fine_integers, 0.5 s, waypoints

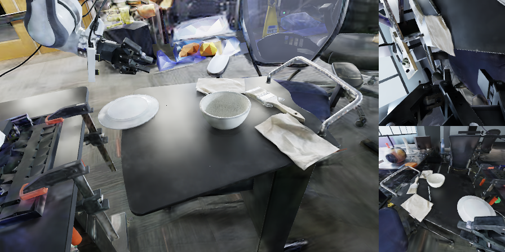R 399 331 85, 86 -29 -42, -29 39 -87, 41. Camera 334 -423 388, 19 76 -62, 95 -30 -9
39873,33121,8536,-9963,19134,-9965,4082

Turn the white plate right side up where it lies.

34504,37042,1935,-9190,17860,-12782,4150
